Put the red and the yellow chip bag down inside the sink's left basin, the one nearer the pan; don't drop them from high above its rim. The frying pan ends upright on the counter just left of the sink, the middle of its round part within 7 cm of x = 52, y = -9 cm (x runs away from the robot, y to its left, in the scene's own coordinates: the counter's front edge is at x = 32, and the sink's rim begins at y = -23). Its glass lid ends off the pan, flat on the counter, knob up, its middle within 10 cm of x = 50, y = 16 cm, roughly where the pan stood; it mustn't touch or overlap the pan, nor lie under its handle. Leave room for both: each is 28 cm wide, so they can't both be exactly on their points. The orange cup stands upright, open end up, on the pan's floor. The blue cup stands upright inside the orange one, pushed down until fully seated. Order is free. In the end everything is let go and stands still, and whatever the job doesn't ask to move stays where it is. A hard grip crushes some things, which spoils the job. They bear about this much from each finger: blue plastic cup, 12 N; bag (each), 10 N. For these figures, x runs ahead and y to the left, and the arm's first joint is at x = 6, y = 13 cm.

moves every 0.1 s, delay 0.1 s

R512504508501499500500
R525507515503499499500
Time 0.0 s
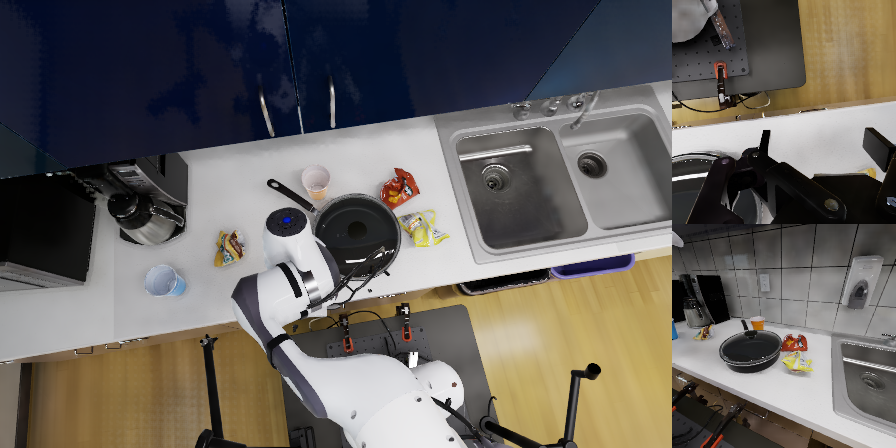C573 R472740275491596473401488492087e542639198

R526508516503499499500
R534511520504498499500
R539513522505497499500
R545515525505497499500
R538513520505497500500
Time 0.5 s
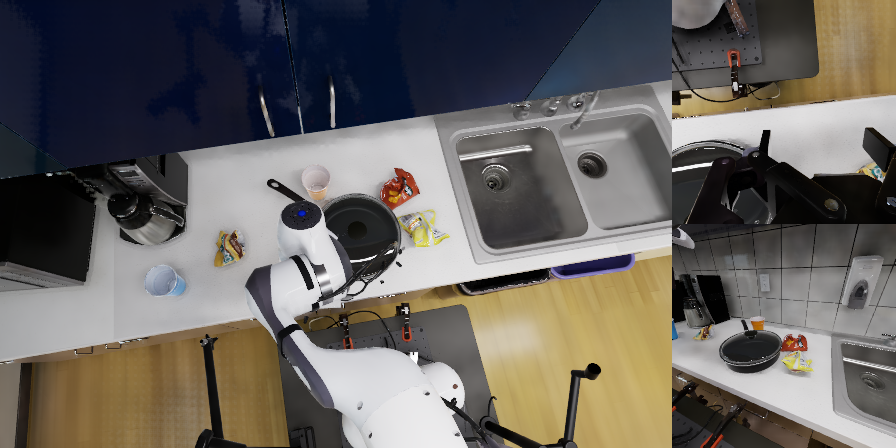C573 R482743283493597476401490490087e542639198

R538513520505497500500
R540514521505497499500
R544515523506497498500
R538513518505497499500
R538513519505497499500
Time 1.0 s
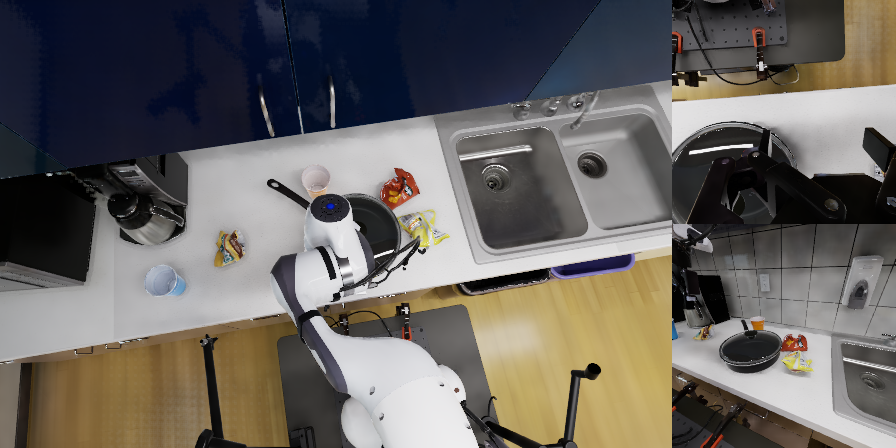C573 R495747291493598481401491488087e542639199

R540514520505497499500
R544515523505497498500
R538513519504497498500
R538514519504497498500
R539514521505496498500
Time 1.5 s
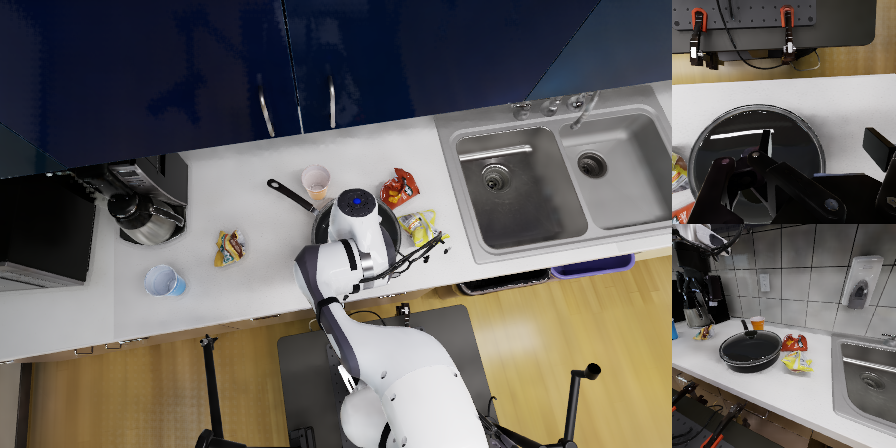C573 R506750298495599485401492486087e541638201

R544516523505496498500
R537514518504497499500
R538514518504497499500
R539514520504496499500
R544515522505496498500
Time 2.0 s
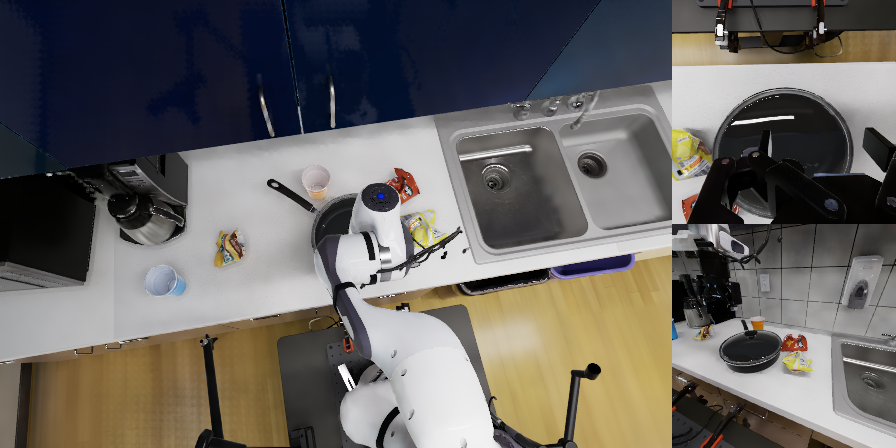C573 R518754306496599489402494483087e540637205

R537513518504497498500
R538514518504497498500
R539514520504496498500
R543515524504496498500
R536513520503497498500
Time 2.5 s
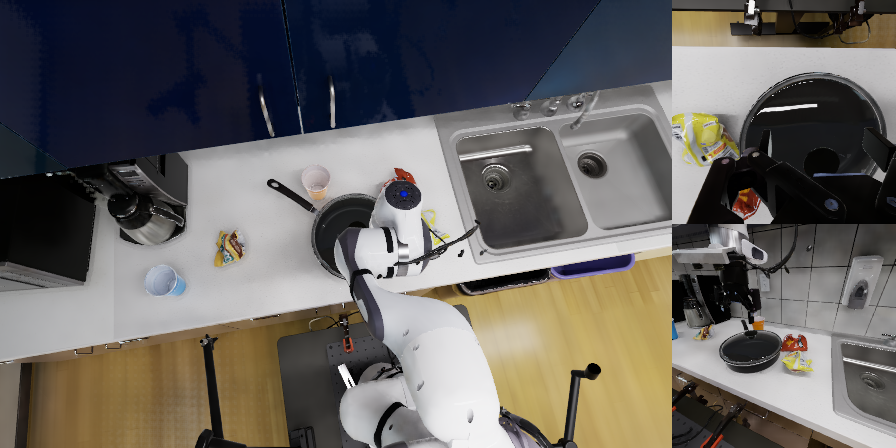C573 R531758313497600495402496480087e540636211

R537514521502497498500
R538515522502497498500
R543516525502497498500
R537514520502497498500
R538516521501497498500
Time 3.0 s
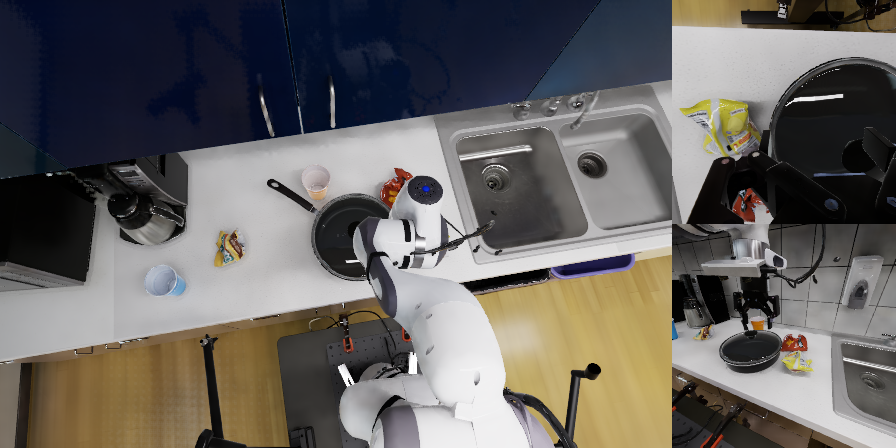C573 R544763321498600498402497479087e540635220

R539517522501497498500
R542519524502497498500
R536516520501498498500
R536517520
R534517520
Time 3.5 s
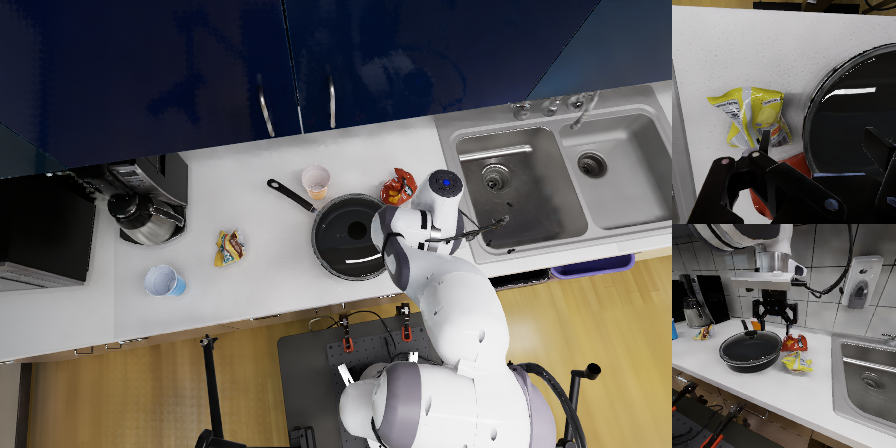C573 R555768328499600499403499478087e541636230

R533516520
R530516518501498500500
R523513514
R518511512
R515509510
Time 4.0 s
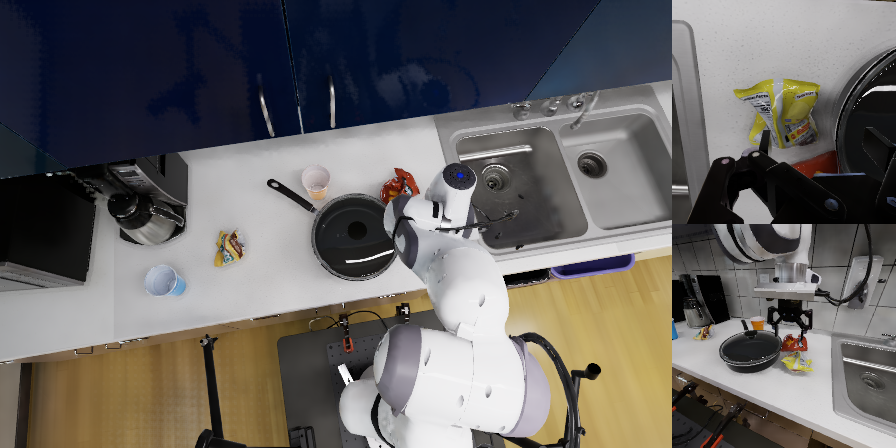C573 R566773334501600499403501476087e542638241

R513507508
R512507507
R511506506
R510506506
R510506506
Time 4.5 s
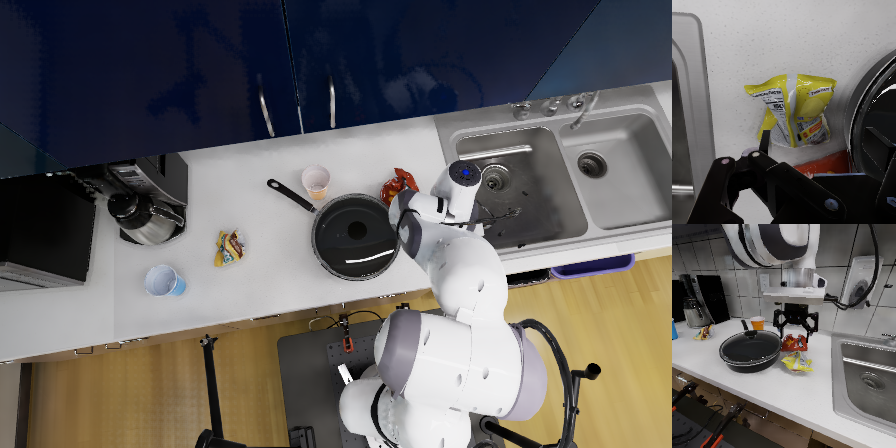C573 R569775336501600499403501476087e542639245

R509505505
R507504503
R505503502
R503502501
R503502500
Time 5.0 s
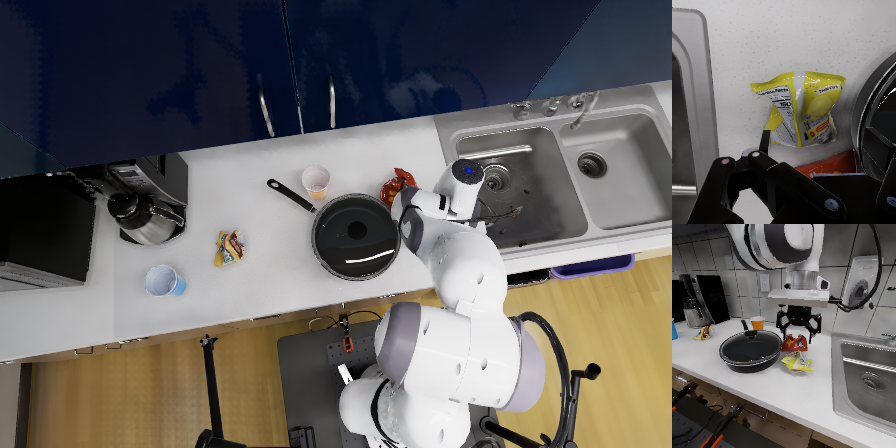C573 R571776338501600499403501476087e542639247

R503501500
R503501499
R502501499
hold
hold
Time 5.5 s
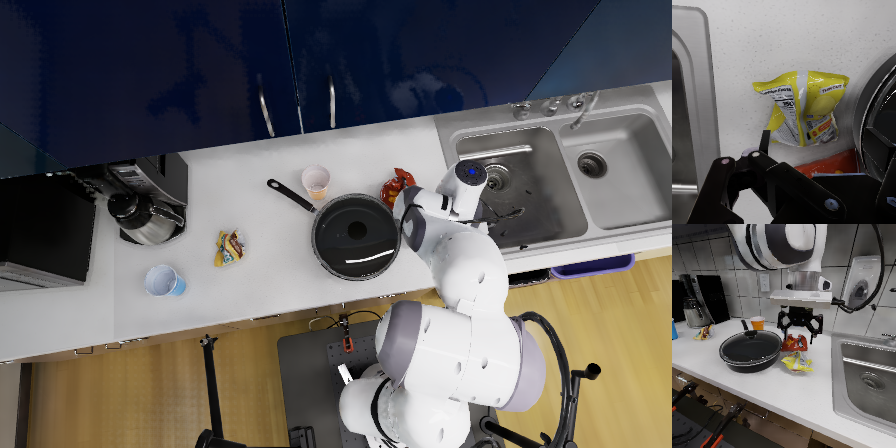C573 R572776338500600500403500476087e543640248

hold
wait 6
R499512500500500500493
R499524500500500500493
R499537500500500500495
R499547500
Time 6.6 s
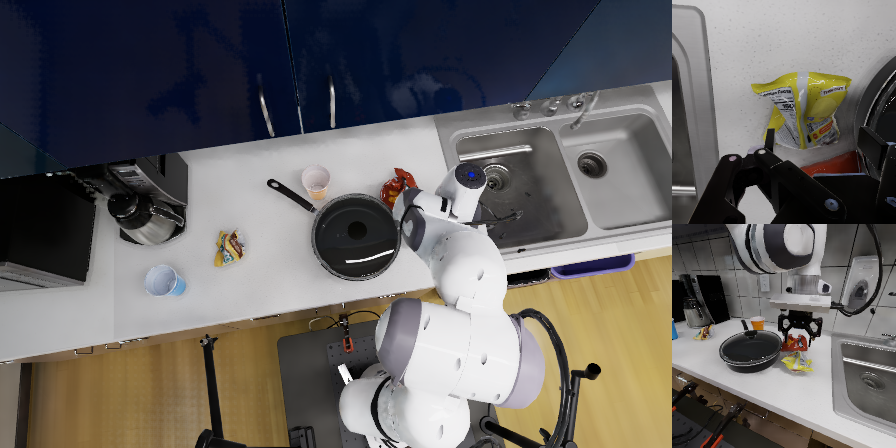C573 R572780337500600501403500476080e543641251

R499551501
R499552502
R500548503
R501543504
R501528505499500500463
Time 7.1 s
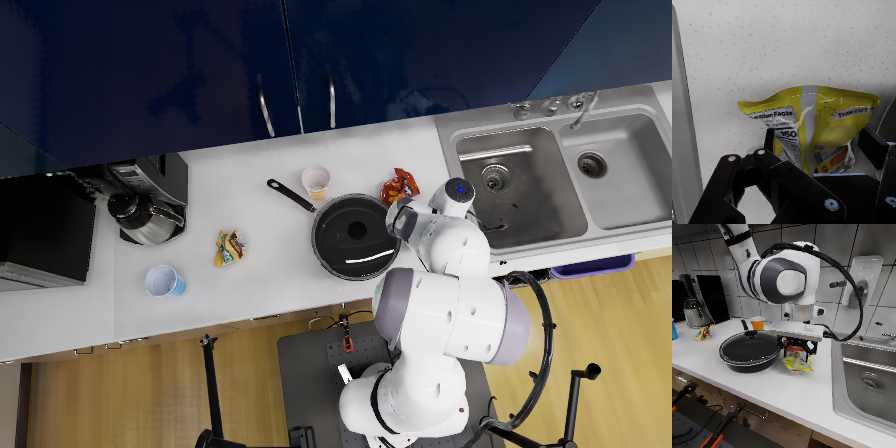C573 R571798336500600501403500476081e543646262

R501515507500500500463
R500505508500500501466
R499500507500500501477
R499499506500499501487
R498499505
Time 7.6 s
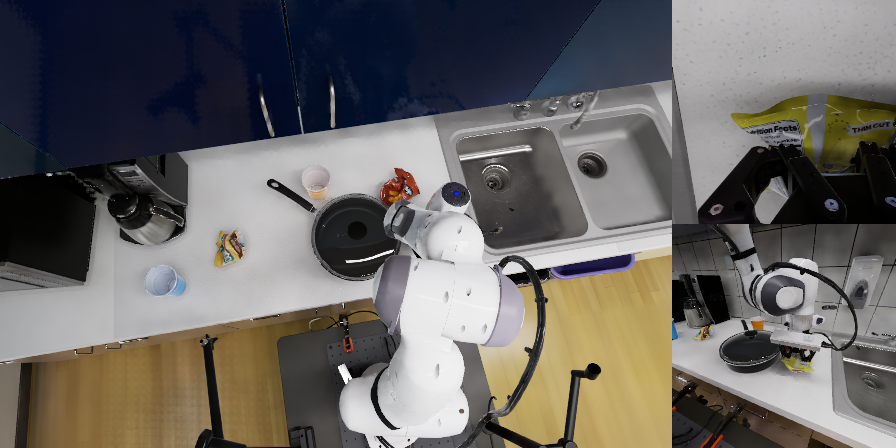C573 R572802337501600501403501476044e543649267

R498500503
R499500502
hold
hold
hold
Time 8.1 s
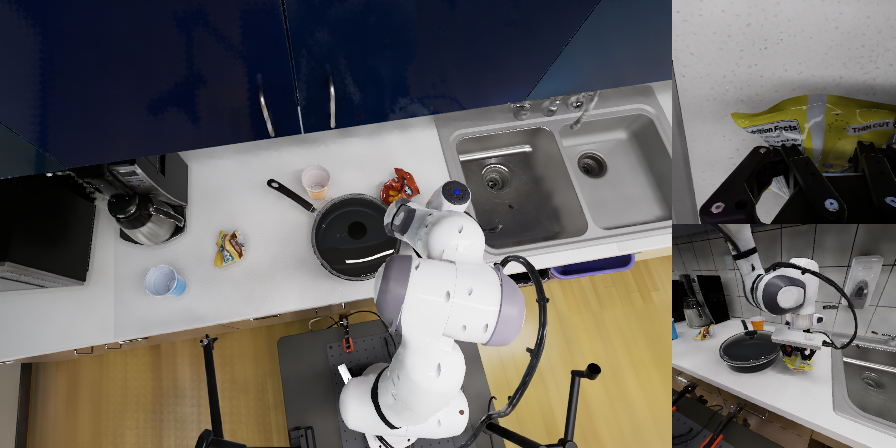C573 R572802338500600501403501476044e543649267

hold
hold
R500487499
R500473499
R500463499
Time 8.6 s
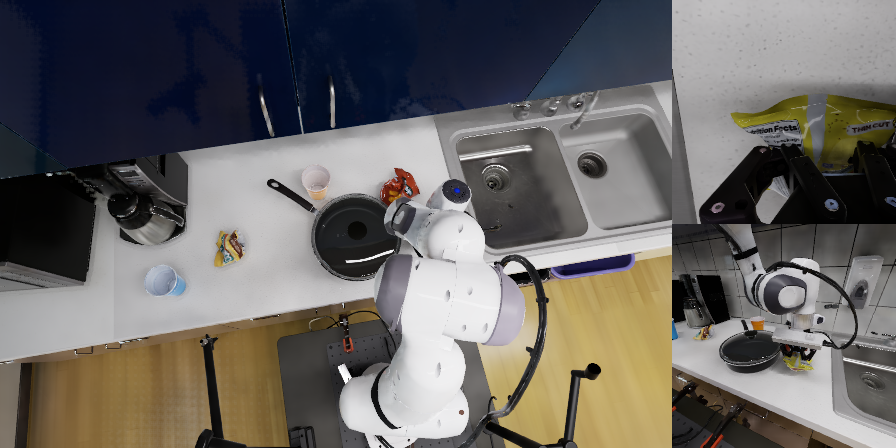C573 R571801338499600500403499475044e543648266

R501455498
R501463495
R500475494
R499487493
R498494492500502498500
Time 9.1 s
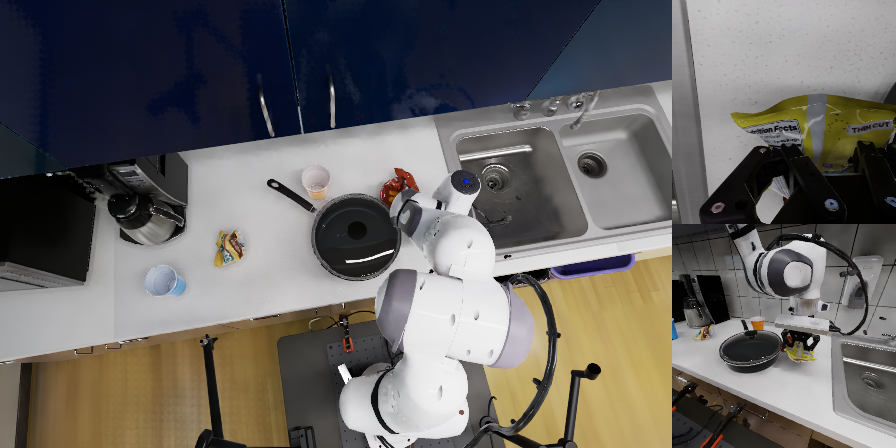C573 R572791340498600501403498474044e543645260

R499497491499502497500
R499497492499502497500
R498496494
R498495497
R499496498
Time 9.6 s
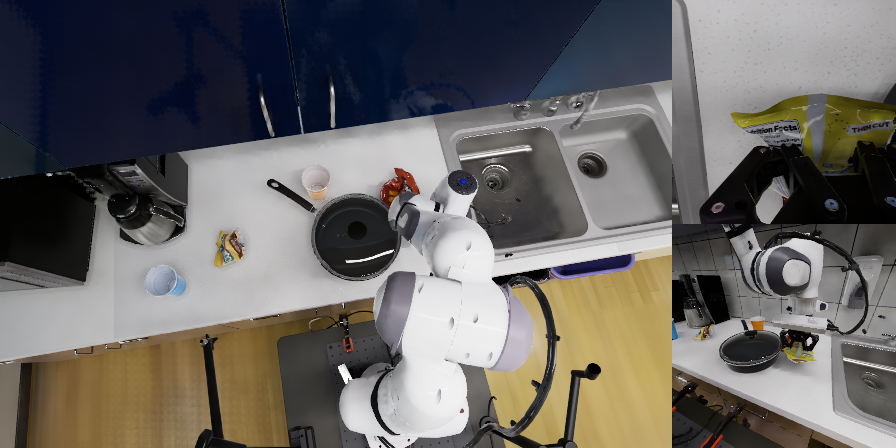C573 R571791338500600499403500476044e543644259

R501497499
hold
R502501501
R501502502
R501502502
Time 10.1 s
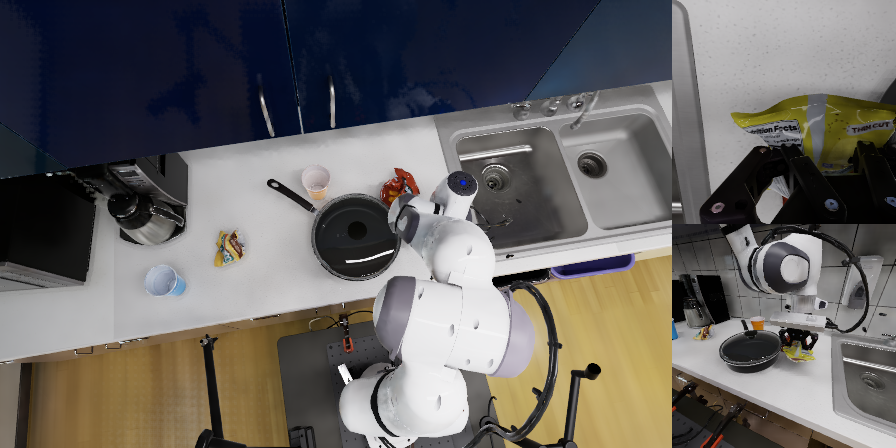C573 R572789337500600500403500476044e543644258

R501502502
R501502502
R501502502
R501502502
R501502502
R515502504
R530502506
R531502506
R541502508
R544502509
R548502510
R539503508
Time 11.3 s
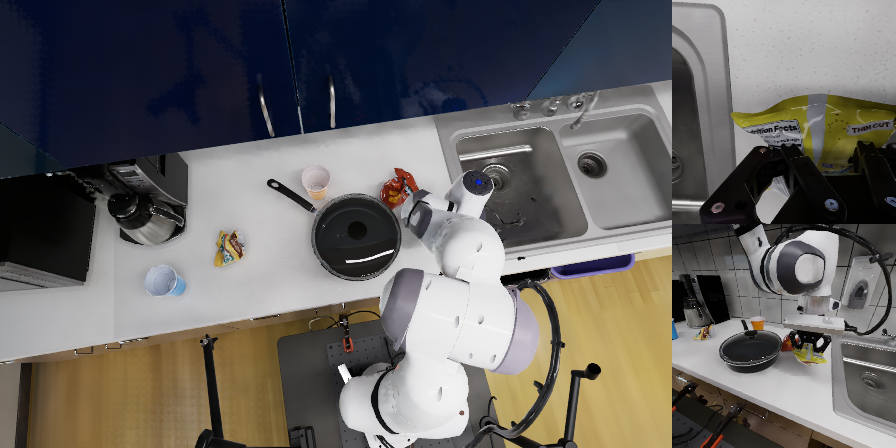C573 R583789339502600501403503477044e545645260

R539503508499499503500
R539503508499499504500
R543502509499499504500
R536502508499499504500
R537503509499499504500
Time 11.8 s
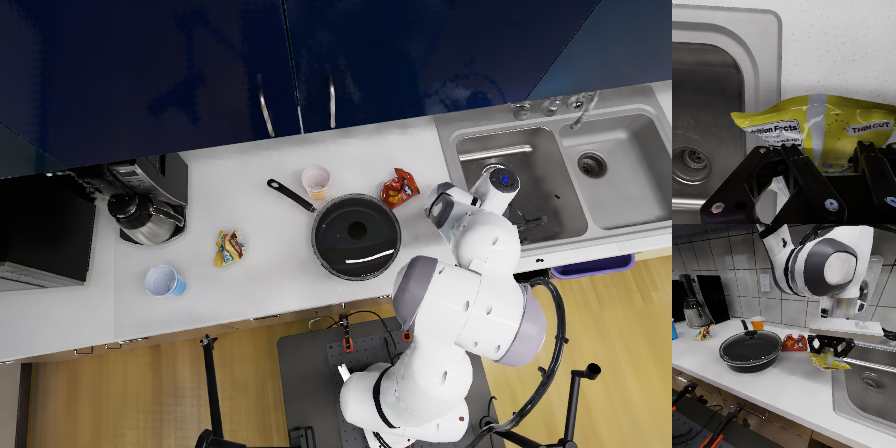C573 R601789341504600501403504477044e551648264

R538503510499499504500
R542504510499499504500
R534504509499499504500
R536505509499499504500
R538505510499499504500
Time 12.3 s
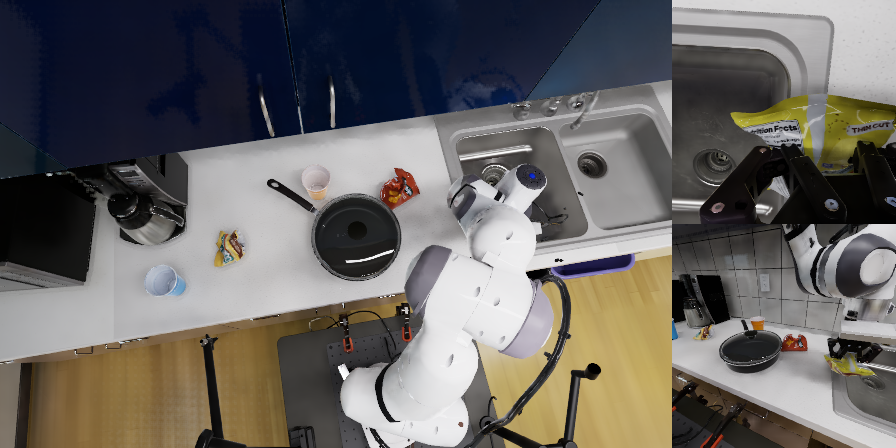C573 R616789343504600501403504476044e556652268

R542505511499499504500
R535505510500499505500
R535511510500499505500
R535517511500499505500
R538522512500499505500
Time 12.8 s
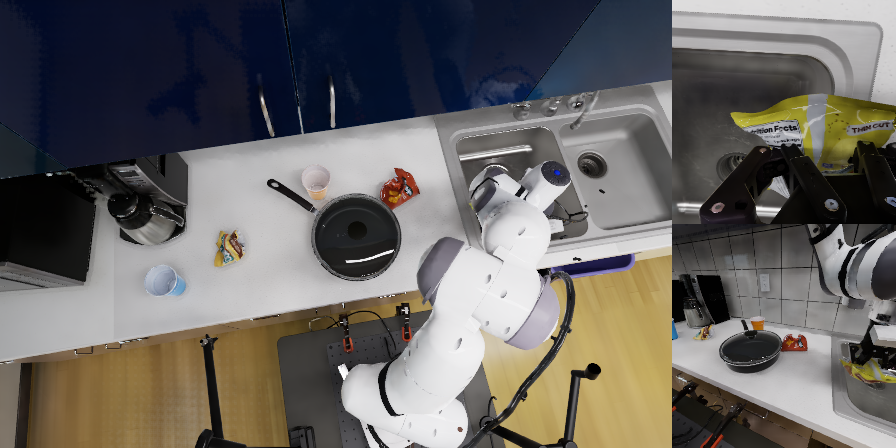C573 R629790344504600500403504477044e561657272

R528520511500499505500
R523529511500499505500
R518536512501499505500
R517543512501499505500
R512550511501499505500
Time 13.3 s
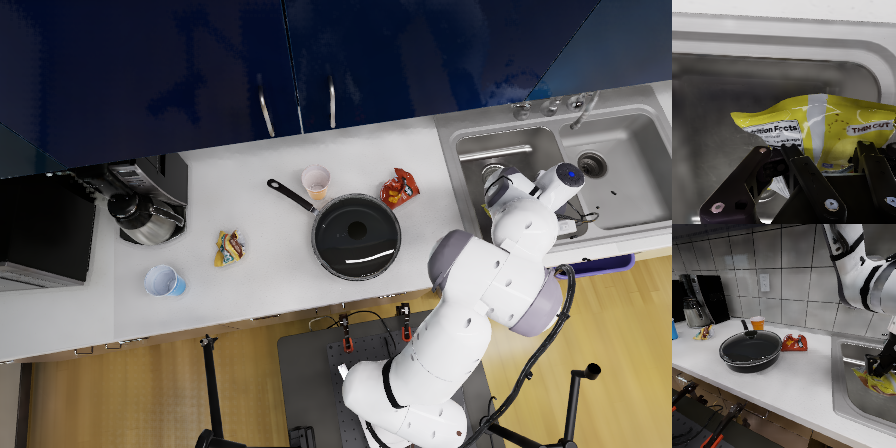C573 R641797345504600499403504477044e568666277

R509554510502499505500
R505556511502499504500
R502555511503499504500
R501551511503499503500
R499545510504499503500
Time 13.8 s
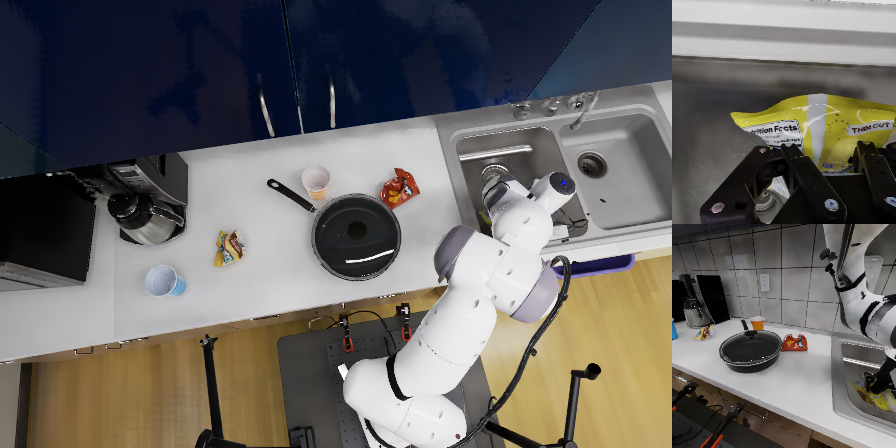C573 R644816346503600497403502477044e574678283

R499538509504499503500
R499529508504499504500
R499524508503499504500
R498520508503499504500
R498518507503499503500
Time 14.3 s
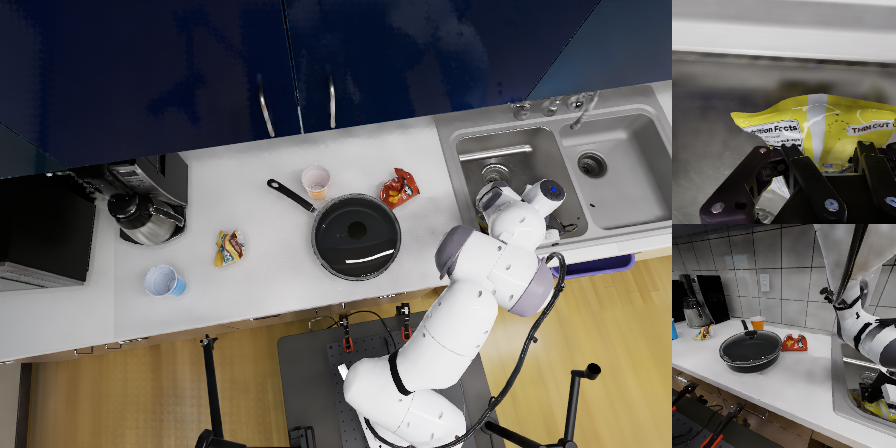C573 R645826346503600497403502476044e576686286

R497518507503500503500
R496518506504500503500
R496518506504500504500
R496517505503500504500
R497515505503500504500
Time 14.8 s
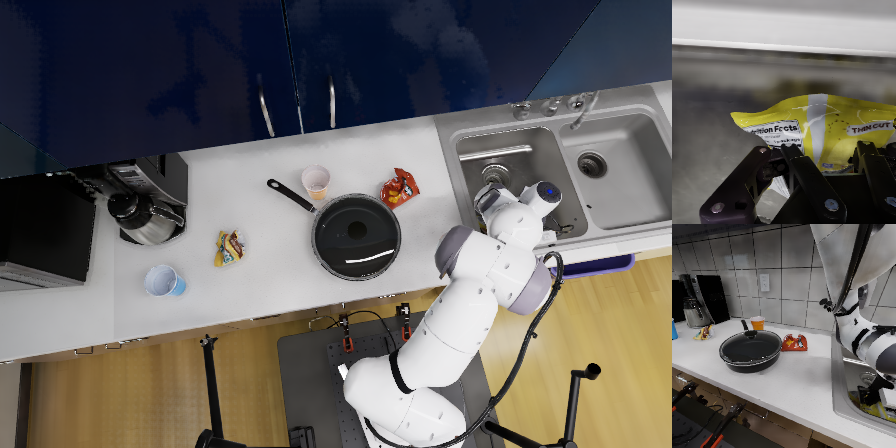C573 R645829347503600497403502476044e577688287

R497512505503500504500
R496510506503500504500
R496508506504500504525
R495507505503500504525
R495507505503500504521
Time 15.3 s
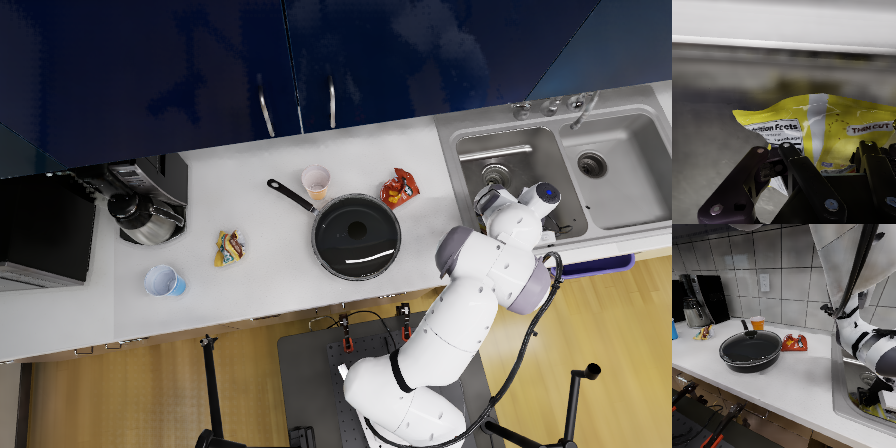C573 R645831347503600497403502476057e578690287

R495507504503500503512
R496506503503499503500
R498505502
R499502501
hold
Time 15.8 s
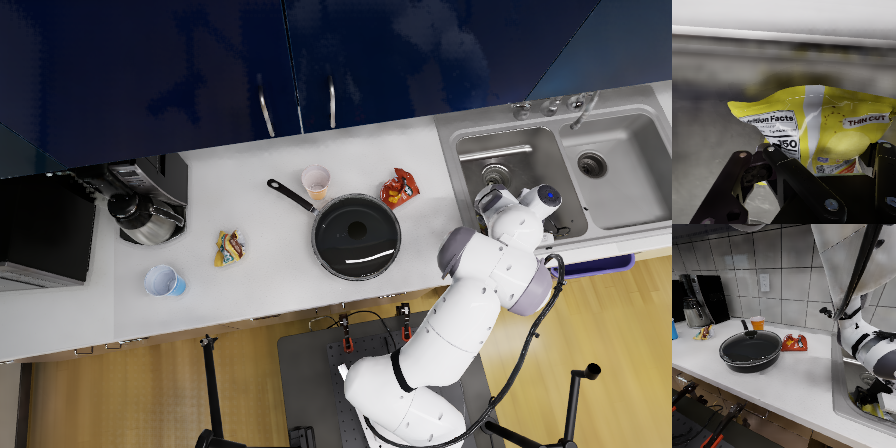C573 R644833348500600500403500476069e579691286

hold
hold
hold
hold
hold
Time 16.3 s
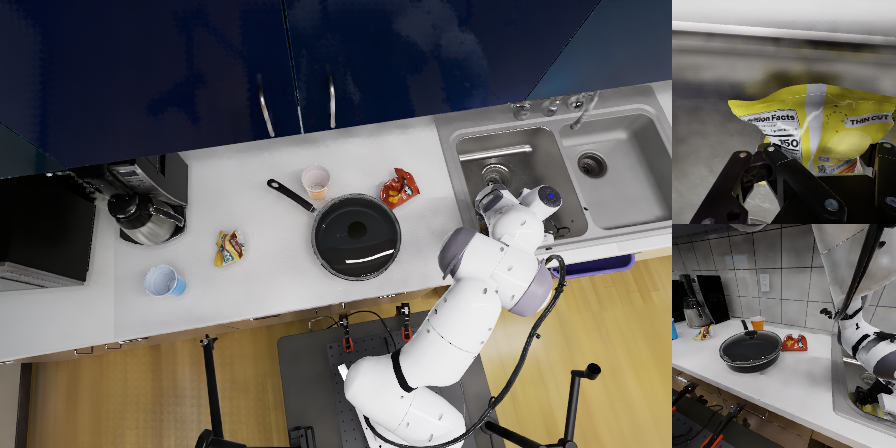C573 R644833348500600501403500475069e579690286

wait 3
R499485499
R498471500
R497449500
R494431497
R489420493497501501500
R485414489496501501500
R478416488495503501500
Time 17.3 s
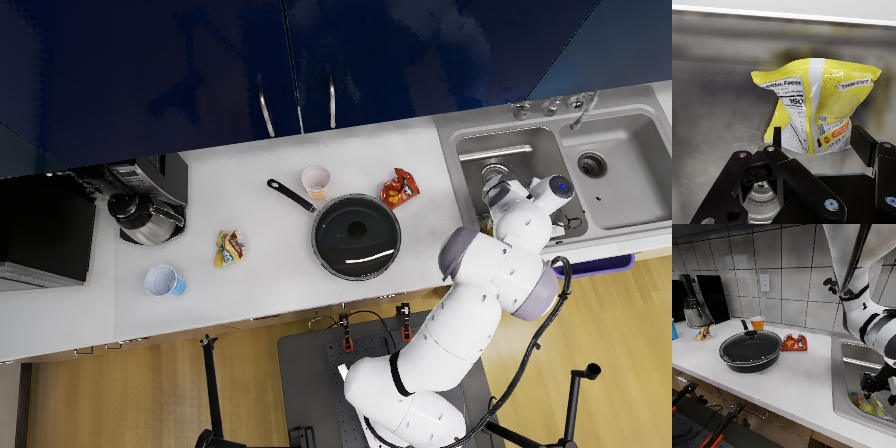C573 R646816353501600504403502475069e576681283

R471419488495506501500
R459429490495511501512
R450436493495515501512
R446452495495517500509
R446465495495517500500
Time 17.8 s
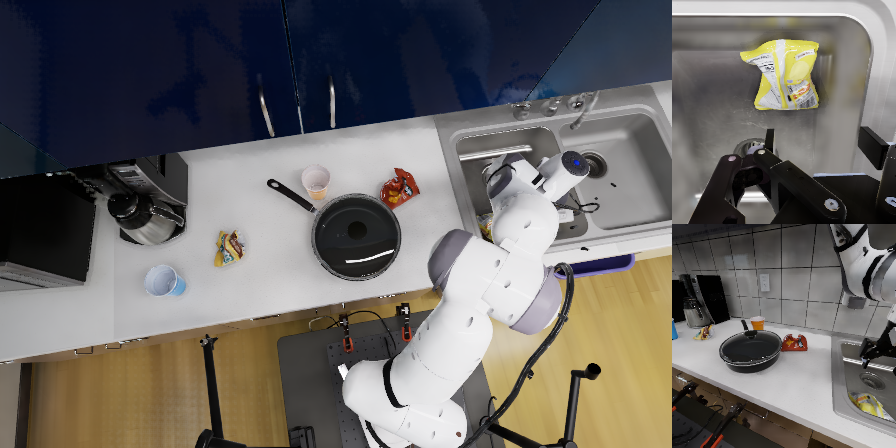C573 R633787357499600505401500486081e566664277

R448475495494518500500
R465484490494513499500
R467488491495514499500
R466490493495515499500
R461490496496517499500
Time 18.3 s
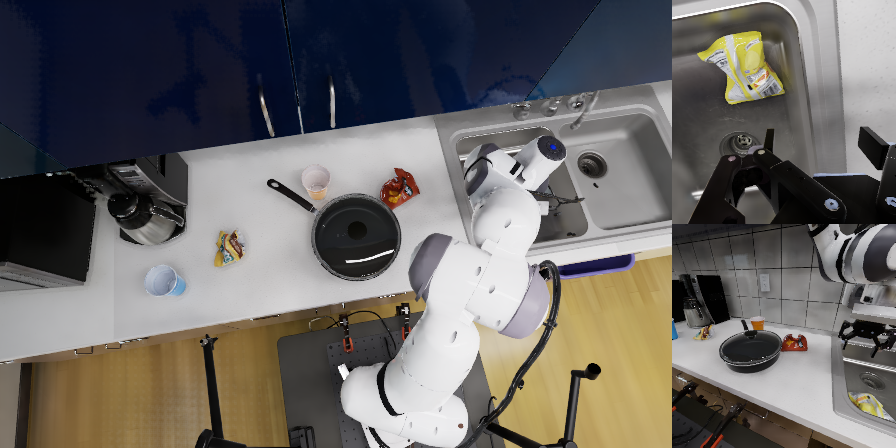C573 R617782360499600504400498502081e557658274

R455490499496518499500
R453490501496519498500
R454490501496519498500
R456490501497519497500
R457490501497519497500
